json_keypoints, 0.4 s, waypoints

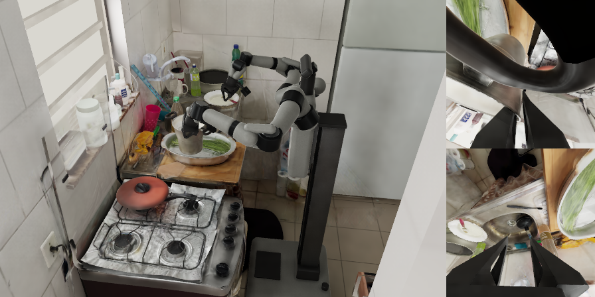R 369 -288 245, 25 -9 -97, 38 92 2, 41. L 485 183 292, 34 -22 -91, -13 95 -28, 8. Camera 124 1577 1203, 12 -82 -56, -99 -14 0
{"right": {"points": [339.2, -277.6, 361.0, 357.1, -315.9, 244.6, 380.4, -259.8, 245.6]}, "left": {"points": [443.9, 209.4, 401.7, 483.5, 195.9, 288.3, 487.1, 169.2, 296.2]}}

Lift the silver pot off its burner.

{"right": {"points": [369.2, -301.7, 386.5, 389.5, -326.6, 266.9, 422.8, -275.8, 277.8]}, "left": {"points": [443.9, 209.8, 401.8, 484.1, 192.3, 289.6, 486.7, 173.3, 295.3]}}
